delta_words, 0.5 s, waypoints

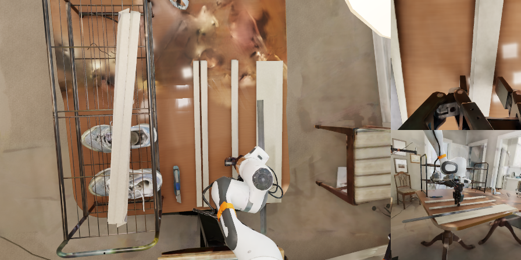R 287 1109 -230, 0 100 0, -100 0 -2, 42. Camera 1122, 9 99 -9, 100 -9 0

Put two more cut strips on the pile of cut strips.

R up 7 near 1 tipaway 0 close 42
